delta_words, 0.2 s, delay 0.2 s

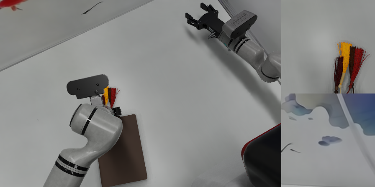R 196 712 505, -56 27 78, 81 -1 59, 64. L -106 740 151, -6 96 26, 97 0 23, 28. Camera 806, 0 96 28, 100 0 0

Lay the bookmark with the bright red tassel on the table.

L left 1 down 12 away 9 tipnear 2 cw 6 close 8
